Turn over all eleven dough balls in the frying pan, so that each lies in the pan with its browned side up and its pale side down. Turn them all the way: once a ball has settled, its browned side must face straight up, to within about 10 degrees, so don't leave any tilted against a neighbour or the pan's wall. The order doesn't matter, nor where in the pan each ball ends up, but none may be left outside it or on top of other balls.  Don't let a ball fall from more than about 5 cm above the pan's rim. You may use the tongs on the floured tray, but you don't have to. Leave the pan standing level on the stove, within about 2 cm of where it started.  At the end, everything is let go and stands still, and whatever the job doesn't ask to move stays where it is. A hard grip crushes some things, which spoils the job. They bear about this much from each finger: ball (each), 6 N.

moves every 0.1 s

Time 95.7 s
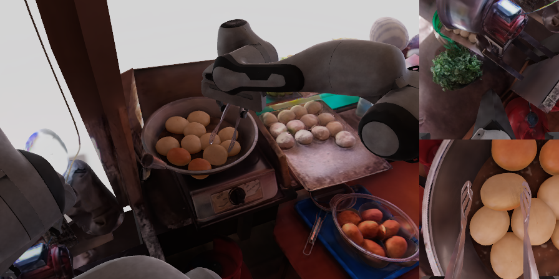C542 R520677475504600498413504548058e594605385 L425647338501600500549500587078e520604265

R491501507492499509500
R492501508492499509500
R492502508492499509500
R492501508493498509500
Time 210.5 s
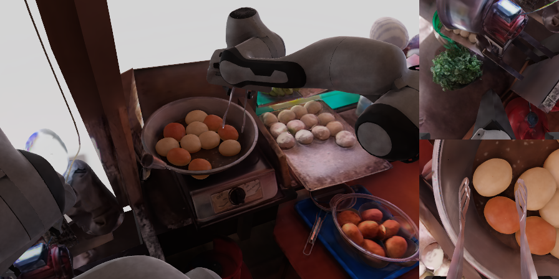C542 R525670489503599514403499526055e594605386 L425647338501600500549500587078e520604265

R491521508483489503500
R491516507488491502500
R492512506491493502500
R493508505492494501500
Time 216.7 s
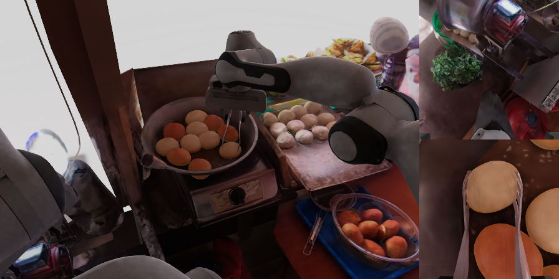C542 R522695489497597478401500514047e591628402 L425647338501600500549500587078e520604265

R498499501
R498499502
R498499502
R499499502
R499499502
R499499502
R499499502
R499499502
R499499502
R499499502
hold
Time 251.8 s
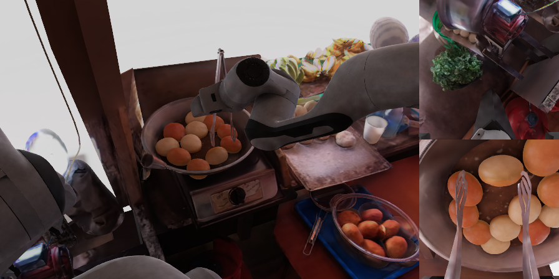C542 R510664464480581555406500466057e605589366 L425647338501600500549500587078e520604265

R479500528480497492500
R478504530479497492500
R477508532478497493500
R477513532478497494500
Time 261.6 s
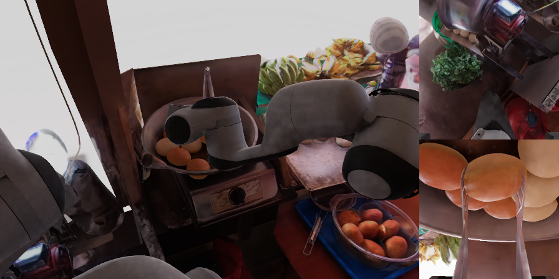C542 R502677474527547584404503529048e579607367 L425647338501600500549500587078e520604265

R501513493519504497500
R501514489519503497500
R501513487520503496500
R502511488518503497500
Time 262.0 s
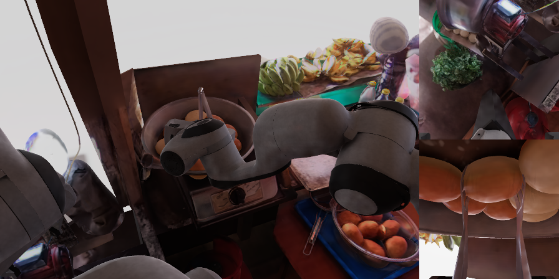C542 R500683470529530591404503529048e573612364 L425647338501600500549500587078e520604265

R503511489516503498500
R504506494511502500514
R506500499507502502510
R507494502505502502500
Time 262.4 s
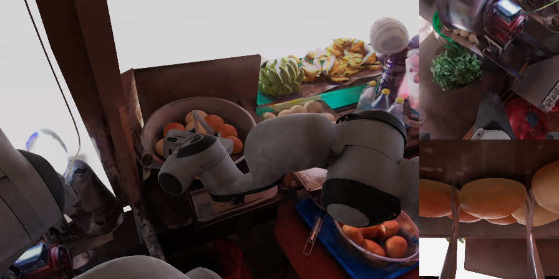C542 R499688467530523593405504530059e569615362 L425647338501600500549500587078e520604265

R507489503505502502495
R507489502504502502500
R506489501504502502500
R505491500504502502500
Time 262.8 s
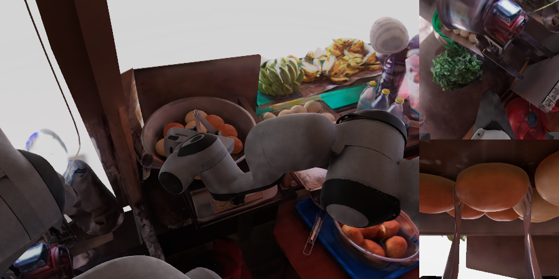C542 R500687468531521593405502531061e569615362 L425647338501600500549500587078e520604265

R504493499503501501500
R503496498
R503498498
R503500498
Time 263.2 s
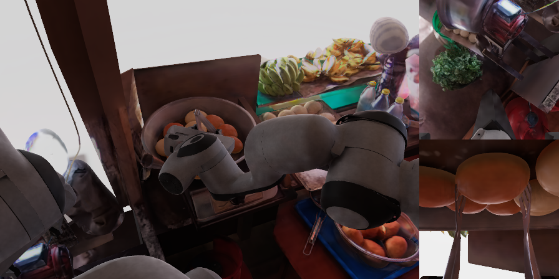C542 R501686468531519593405500531060e569615361 L425647338501600500549500587078e520604265

R503485501496500501500
R503469503494500502500
R503454507490500503500
R503446511486499503500
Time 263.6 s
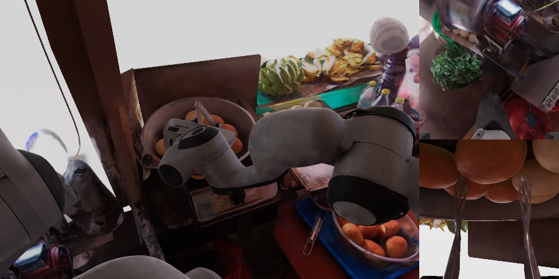C542 R501677469531520593405499531060e572612361 L425647338501600500549500587078e520604265

R499457523483495504500
R494471534482491504500
R493488531485492503500
R487498536488490502500
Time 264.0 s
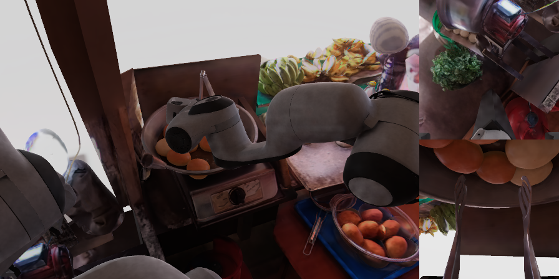C542 R501666477523532592403500525060e579606365 L425647338501600500549500587078e520604265

R480504539490488501500
R474505543490486501500
R472506547491486500500
R473506546492488500500
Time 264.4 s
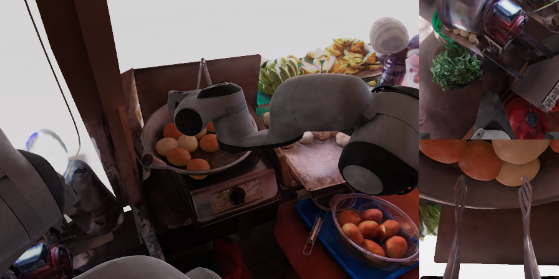C542 R498666486511539591401501512060e580608371 L425647338501600500549500587078e520604265

R475507542493489501500
R476507535494491501500
R478506530495492501500
R481504523496494501500
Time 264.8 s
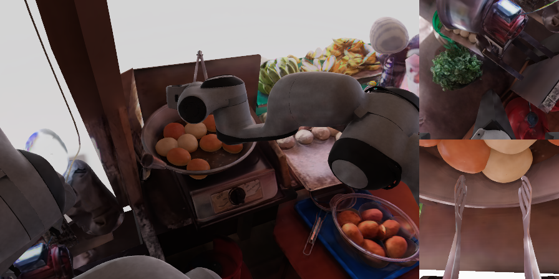C542 R494667495504542591400501504060e579612377 L425647338501600500549500587078e520604265

R483504520495495501500
R485505518495495501500
R486506518495495501500
R488507519495496501500
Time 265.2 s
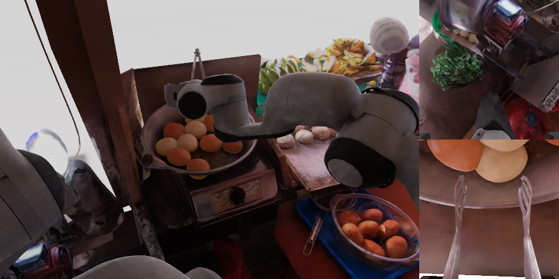C542 R493668497502544590400502501060e579615380 L425647338501600500549500587078e520604265

R488507519495496501500
R488507519495496502500
R489505516496496502500
R490504514496497502500
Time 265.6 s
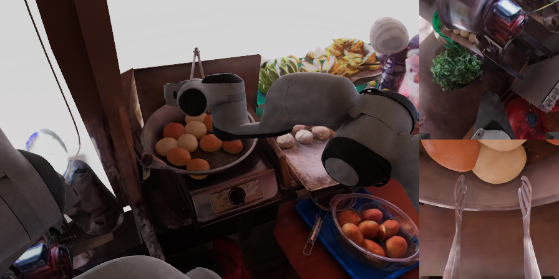C542 R492669499501546589400502500060e578617382 L425647338501600500549500587078e520604265

R491503512497497502500
R491502511497497502500
R492501510497498501500
R492501510497498501500
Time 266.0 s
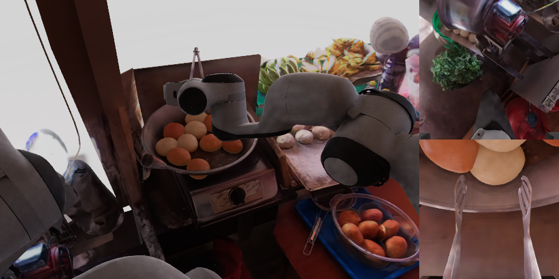C542 R491670500500548588400502499060e578618383 L425647338501600500549500587078e520604265

R493500510
R494498508
R495497505
R496496501
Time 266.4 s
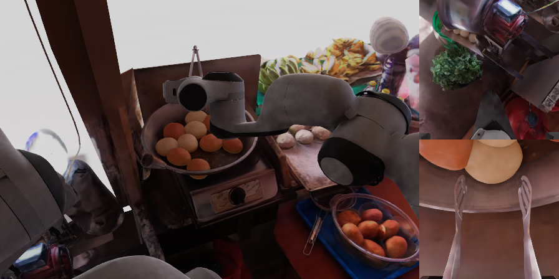C542 R490670503498549587400501498060e578621385 L425647338501600500549500587078e520604265

R498497498
R499498497
R501499498
R502500498
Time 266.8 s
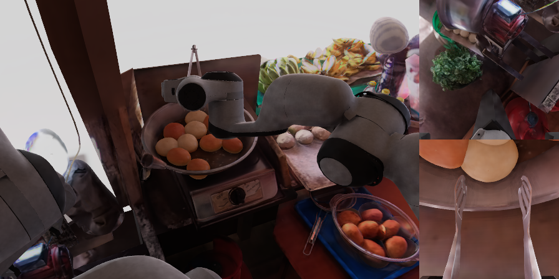C542 R489670502498549587400500497060e578621385 L425647338501600500549500587078e520604265

R502500498
R502500498
R502500498
R502500498
R502500498
R502500498
R502500498
R502500498
R502499498
R502499498
R502498499
R502498499
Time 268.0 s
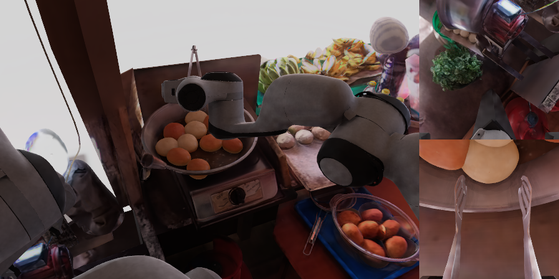C542 R489670502498549587400501497060e578621385 L425647338501600500549500587078e520604265

R502498499
R501499499
R501499500
hold
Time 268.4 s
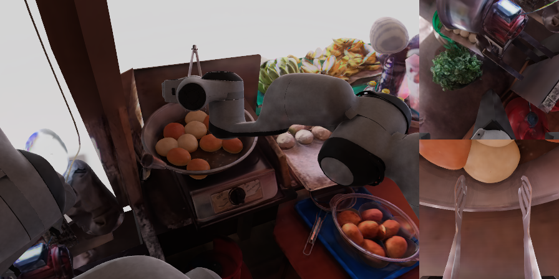C542 R490670502498549587400501498060e578620385 L425647338501600500549500587078e520604265

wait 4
R499509501
R499518502
R499525504
R498528506
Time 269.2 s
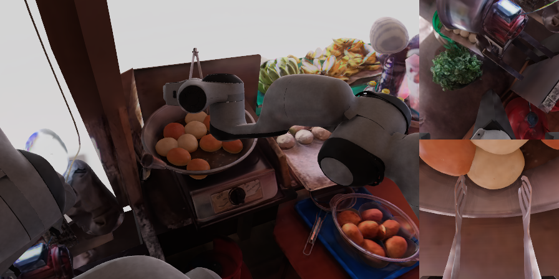C542 R491673502499550587400502498060e578621385 L425647338501600500549500587078e520604265

R496524506
R495521507502499502500
R493518507502499503500
R494517508502499503500
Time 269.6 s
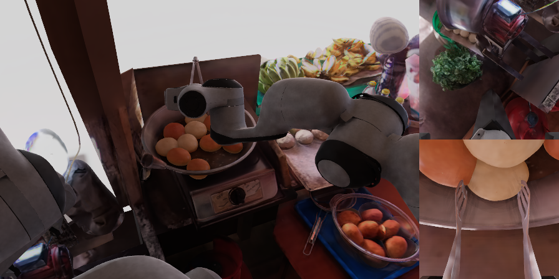C542 R491677502500551586400503499060e577622385 L425647338501600500549500587078e520604265

R494517509503498503500
R494519509503498502500
R493522509502498502500
R494524508502499502500
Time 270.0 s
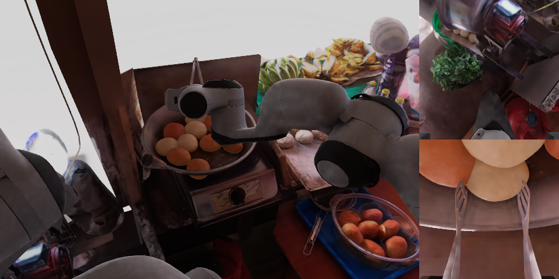C542 R491678502499551586400502498060e577623386 L425647338501600500549500587078e520604265

R494524508
R494523508502499502500
R495520508
R495517508502499502500
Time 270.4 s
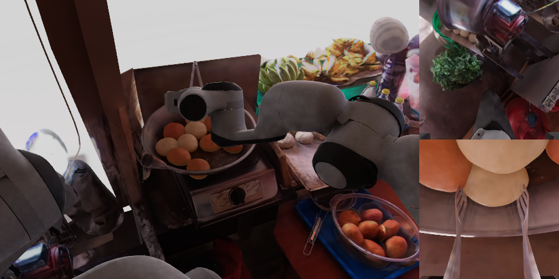C542 R491681502500551586400502498060e576624386 L425647338501600500549500587078e520604265

R495515507502499502500
R495514507502499502500
R495512506502499502495
R496507506502499501495
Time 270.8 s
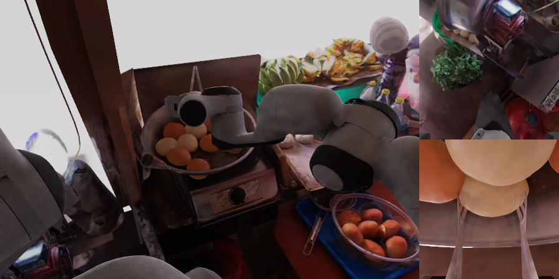C542 R490686503499550586400501498056e576627387 L425647338501600500549500587078e520604265

R496498506502499501495
R497492504501499501495
R498491502501499501495
R499493500500499500495
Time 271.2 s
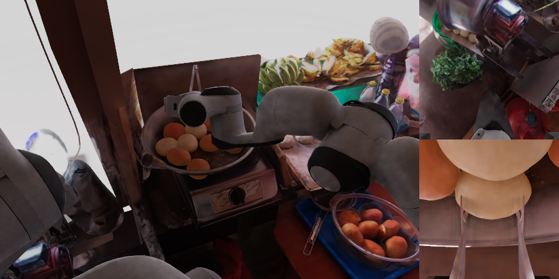C542 R489685505498549587400500498052e575628388 L425647338501600500549500587078e520604265

R500496499500500500495
R501498499500500499495
R501499498499500499509
R502500498
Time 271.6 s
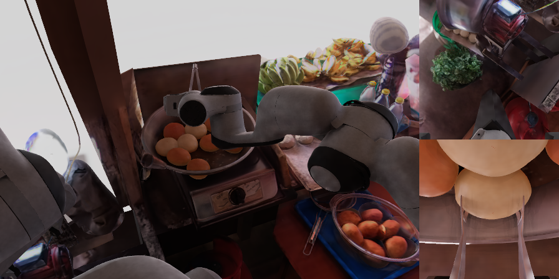C542 R489685505498549587400500497052e575628388 L425647338501600500549500587078e520604265

R502500498
R502499498
R502499498
R502499498
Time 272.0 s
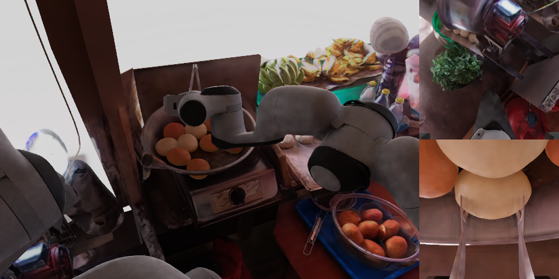C542 R489685505498549587400500497053e575628388 L425647338501600500549500587078e520604265

R502499499
R502499499
R502499499
R502500498
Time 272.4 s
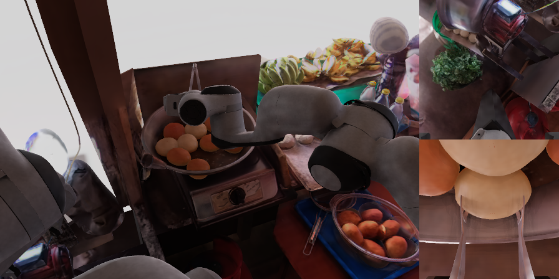C542 R489684505498549587400501497053e576628388 L425647338501600500549500587078e520604265

R501500498
R501501498
R501501499
R501501499
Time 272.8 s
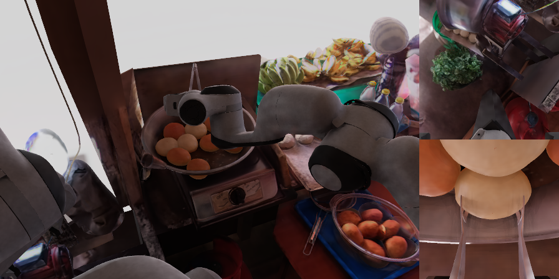C542 R489684504498549587400501497053e576628388 L425647338501600500549500587078e520604265

hold
hold
hold
hold
R500488499501500501500
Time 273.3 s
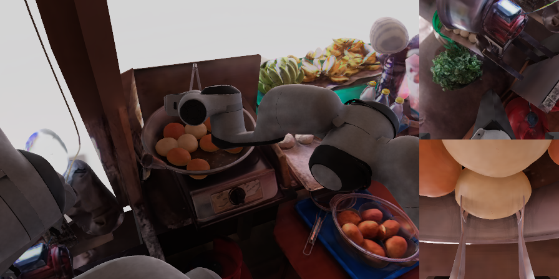C542 R490684504498549587400501497053e576627388 L425647338501600500549500587078e520604265

R500475498
R500461496502500501500
R501451493503499500500
R507452481503497500500
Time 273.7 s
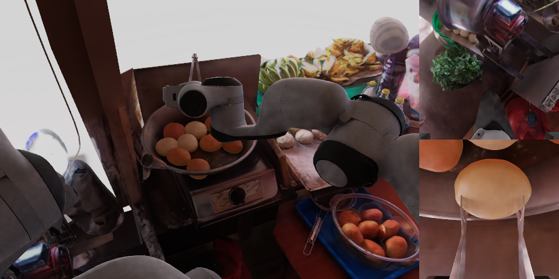C542 R489673504497547588400500497053e578622386 L425647338501600500549500587078e520604265

R512456469503495500500
R518473458503493499500
R521488451503492500500
R523499453502493501500
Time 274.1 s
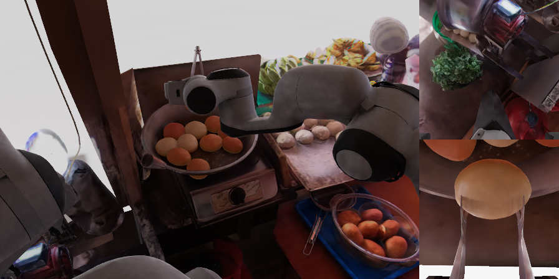C542 R492663494492544589401502490053e583610379 L425647338501600500549500587078e520604265

R525504453501493502500
R525504454501492502500
R523502457501492503500
R523500456501492503500
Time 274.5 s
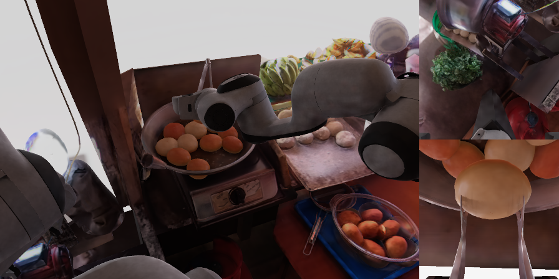C542 R498665481485543589402502482053e589600371 L425647338501600500549500587078e520604265

R523499455502492503500
R522499458502492503500
R522499457501492503500
R523499456501492503500
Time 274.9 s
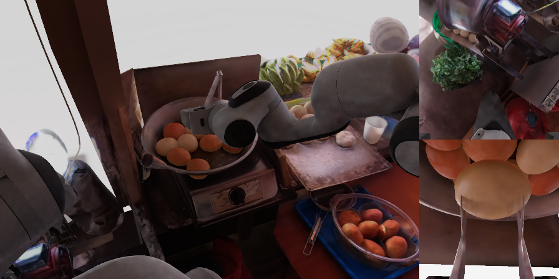C542 R504665468478541588403503474053e597593365 L425647338501600500549500587078e520604265

R521498459501492503500
R522502459501492503500
R522505459502492503500
R518505468502494503500
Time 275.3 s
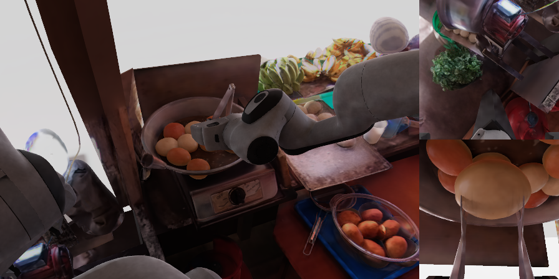C542 R509667455470540586406502466053e605588360 L425647338501600500549500587078e520604265

R514516477502496504500
R509526484503498504500
R505534492504499504500
R501539496504500504500
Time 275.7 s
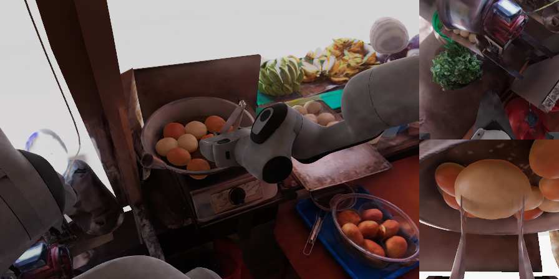C542 R514674449466538586407502463053e607586358 L425647338501600500549500587078e520604265

R496536500504500503500
R493532504504500503500
R492524506503500503500
R491517507503500503500
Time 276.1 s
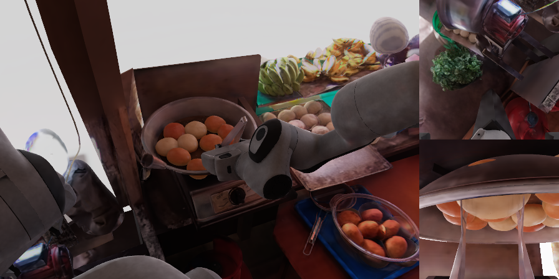C542 R515683447467536587407502463053e603588359 L425647338501600500549500587078e520604265

R492510507502500503514
R492505507502500503500
R492502506502499503495
R492502506502499503495
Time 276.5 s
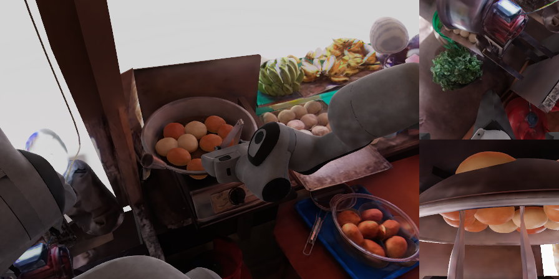C542 R515684448467535588407502464060e602588359 L425647338501600500549500587078e520604265

R492503506501499503496
R492503506501500503495
R493503506
R493503506
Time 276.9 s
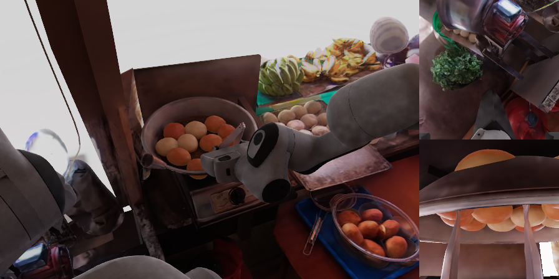C542 R514684448466534588407501464059e601589359 L425647338501600500549500587078e520604265

R495502505501500501495
R497502504
R499501502500500500495
hold
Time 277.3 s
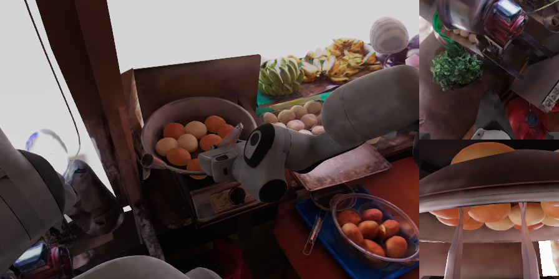C542 R512685449466533588407500464057e599590360 L425647338501600500549500587078e520604265

hold
R502501499
R502501499
R502501499
R502501499
R500485503494500498500
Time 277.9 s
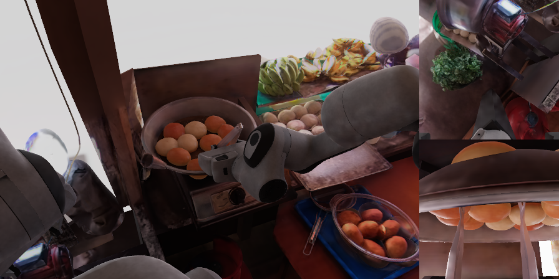C542 R512685449466532588407500464057e599590360 L425647338501600500549500587078e520604265

R499469507489500496500
R497457511484500494500
R496448513483500493500
R497449514484501494500
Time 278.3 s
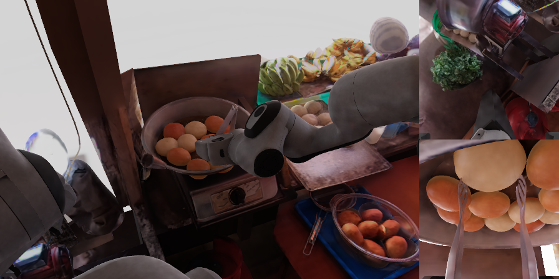C542 R511676453469548582406500465057e602589360 L425647338501600500549500587078e520604265

R498456513485501494500
R498466512486502495500
R498474510486503495500
R498482512485505495500
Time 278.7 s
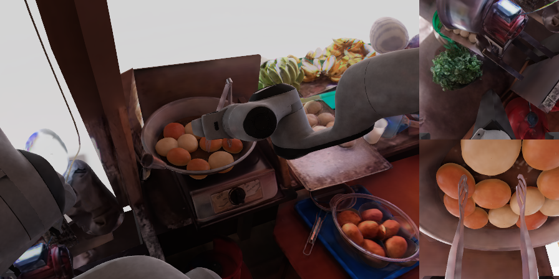C542 R510667457475562575405500469057e605588361 L425647338501600500549500587078e520604265

R498488513484507495500
R499493516482509495500
R499497518481511494500
R498501521479511494500
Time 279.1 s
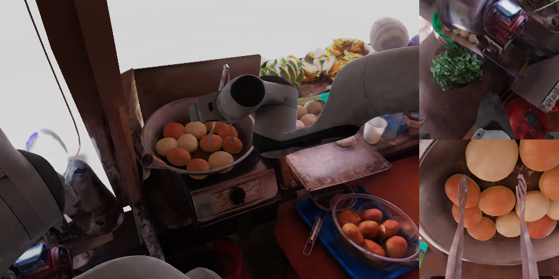C542 R510665460484574566403499478057e605588362 L425647338501600500549500587078e520604265

R497503523478511495500
R497505524477511496500
R497506524477512497500
R498507524476512499500
